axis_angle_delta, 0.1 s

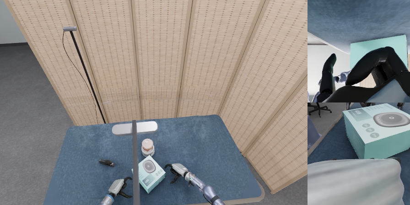R 362 -123 55, -23 83 -50, 96 26 0, 97, tips -16 71 140, -22 153 145, -31 82 98, -43 82 79, -60 84 69. L 292 143 52, 5 -86 -50, 100 6 -1, 96, tips 1 65 145, 7 147 154, 20 80 97, 33 81 78, 48 86 68. Camera -64 -26 1221, 71 -1 -71, -4 -100 -2

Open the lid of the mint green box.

right position: -1.1 1.2 -0.4; rotation: -0.41 -0.35 0.84 0.2; gripper: 10.3; thumb: 0.0 0.0 0.0; index: 0.0 0.0 0.0
left position: 1.1 -1.3 -0.5; rotation: 0.84 -0.55 -0.04 0.2; gripper: 10.3; thumb: 0.0 0.1 0.0; index: 0.0 -0.1 0.0
